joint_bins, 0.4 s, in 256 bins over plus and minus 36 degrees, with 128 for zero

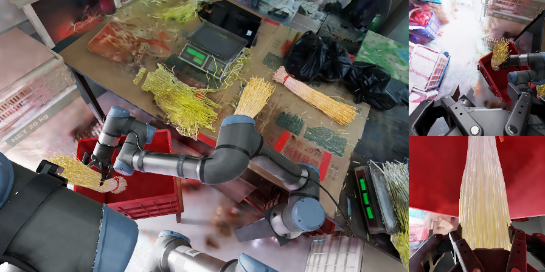R joints -39 -147 -56 -52 143 110, 475 403 122, -52 63 -58, -78 -63 3, 72. L joints -46 -59 -77 -113 91 -4, 271 397 586, 25 25 -94, 73 -69 1, 88. Camera 80 176 1060, 39 -27 -88, -41 -91 9

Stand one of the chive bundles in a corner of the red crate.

131 102 118 173 139 137 98 128 128 128 128 128 128 255
